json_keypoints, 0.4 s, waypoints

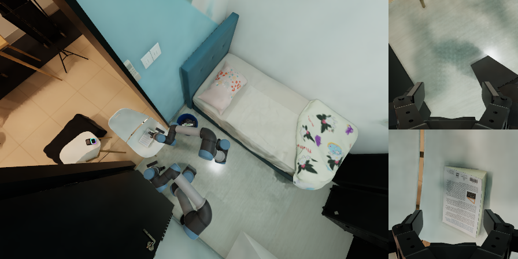R 573 262 675, 53 23 -82, -75 -33 -58, 70. L 233 403 757, 0 0 -100, -29 -96 0, 66. Camera 113 84 1964, 17 -15 -97, -65 -76 1
{"right": {"points": [509.4, 234.7, 773.1, 606.9, 276.4, 701.0, 539.4, 247.1, 649.0]}, "left": {"points": [233.0, 403.1, 876.9, 220.7, 362.0, 756.9, 245.4, 444.1, 756.9]}}

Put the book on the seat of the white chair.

{"done": true}
